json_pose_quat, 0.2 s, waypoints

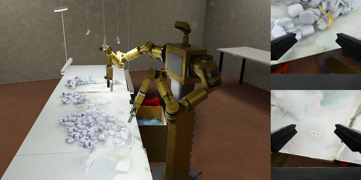R 427 -468 73, 0 -2 -100, 2 -100 2, 91. L 457 183 92, 30 -28 -91, -45 -89 12, 91. Camera 939 1613 851, -32 -88 -34, -94 34 0
{"right": {"position": [0.427, -0.468, 0.073], "rotation": [0.011, 1.000, 0.009, 0.001], "gripper": 0.091}, "left": {"position": [0.457, 0.183, 0.092], "rotation": [0.104, 0.954, -0.215, 0.180], "gripper": 0.091}}

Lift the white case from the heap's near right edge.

{"right": {"position": [0.425, -0.470, 0.071]}, "left": {"position": [0.460, 0.073, 0.119], "rotation": [0.128, 0.908, -0.308, 0.252]}}
